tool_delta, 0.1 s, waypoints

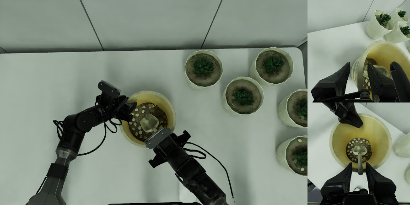R 24 975 36, -31 85 42, 77 -4 64, 32. L -85 1010 161, 58 73 38, 78 -35 -51, 41. Camera 1146, 0 99 16, 100 0 0

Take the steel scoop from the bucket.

R500502510499501501499 L501499506501501499499
